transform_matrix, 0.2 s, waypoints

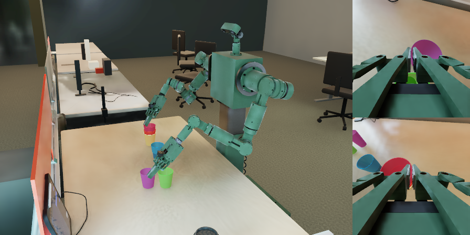R 502 -241 138, 60 38 -70, 42 -90 -13, 4. L 627 319 86, 65 -5 -76, 7 -99 13, 4. Camera 983 1680 902, -32 -88 -34, -94 34 0
right matrix: 0.677 0.420 0.605 0.502 0.218 -0.899 0.381 -0.241 0.703 -0.126 -0.700 0.138; gripper: 0.004
left matrix: 0.757 0.071 0.650 0.627 0.137 -0.989 -0.051 0.319 0.639 0.127 -0.758 0.086; gripper: 0.004

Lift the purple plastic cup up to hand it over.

right matrix: 0.683 0.419 0.598 0.502 0.218 -0.898 0.381 -0.242 0.697 -0.130 -0.705 0.135; gripper: 0.026
left gripper: 0.000
